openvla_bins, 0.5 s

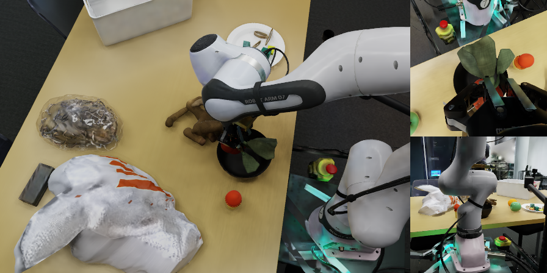R 108 21 1020, 33 67 67, -59 70 -40, 23. Camera 1074, -1 -46 -89

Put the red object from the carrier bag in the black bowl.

130 142 156 124 131 127 0
